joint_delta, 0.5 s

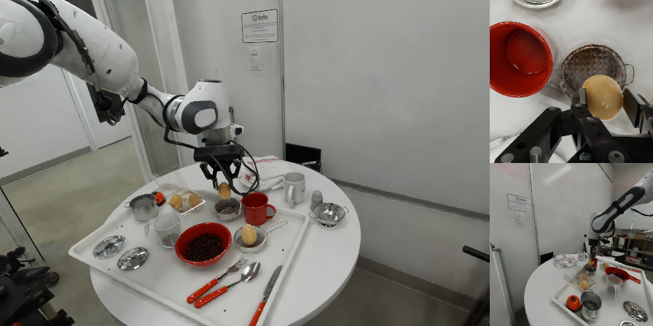R joints 8 52 -12 -81 13 133 -40, 718 -14 133, -1 1 -100, -53 85 1, 38. Camera 149 -517 598, 72 52 -46, 54 -84 -9

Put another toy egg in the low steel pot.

R499503501508493496505462
